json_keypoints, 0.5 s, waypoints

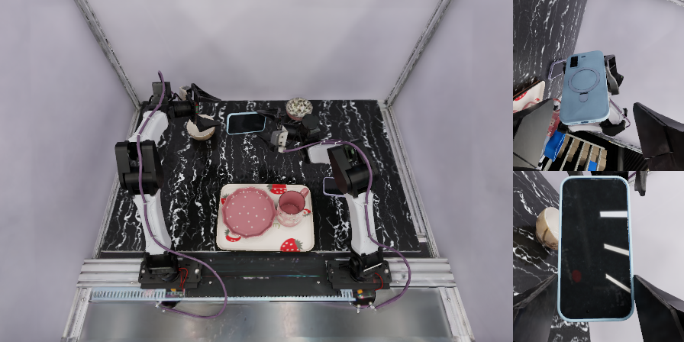R 485 20 183, 13 99 9, 48 -14 87, 75. L 508 166 221, 35 -90 -27, 30 -16 94, 88. Camera -171 15 976, 50 1 -87, 0 -100 -1
{"right": {"points": [469.2, -98.2, 171.6, 462.3, 27.1, 141.4, 507.8, 13.4, 223.9]}, "left": {"points": [465.9, 273.5, 252.8, 524.5, 157.2, 271.4, 492.0, 174.6, 170.1]}}

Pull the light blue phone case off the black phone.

{"right": {"points": [469.6, -100.4, 202.4, 466.0, 22.2, 193.9, 480.3, 14.3, 245.4]}, "left": {"points": [466.2, 208.6, 258.1, 499.5, 84.3, 285.7, 471.2, 100.7, 183.0]}}
